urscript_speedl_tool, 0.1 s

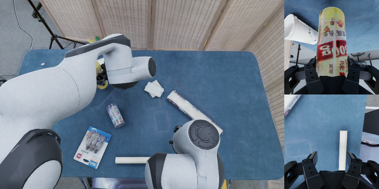R 137 722 64, 0 100 0, 1 0 -100, 60. L -217 728 405, -78 58 25, -34 -4 -94, 54. Camera 877, 0 93 37, 100 0 0

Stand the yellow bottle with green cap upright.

speedl(in_tool([0.000, 0.000, 0.000, 0.00, 0.00, 0.00]), a=5) # right
rq_move(74) # right
speedl(in_tool([0.025, -0.002, 0.016, 0.00, -0.03, 0.03]), a=5) # left
rq_move(211) # left
